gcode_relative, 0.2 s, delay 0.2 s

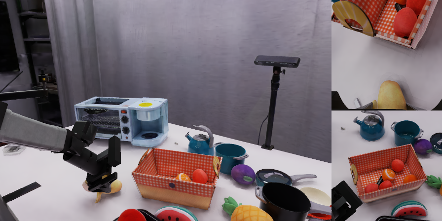R 474 223 43, 68 -8 -73, -56 -70 -44, 52. Camera 125 -378 477, 71 65 -28, 67 -74 -4

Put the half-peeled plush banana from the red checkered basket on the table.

G91 G1 X0.0 Y0.0 Z0.0 A0.0 B0.0 C0.0 S73.6
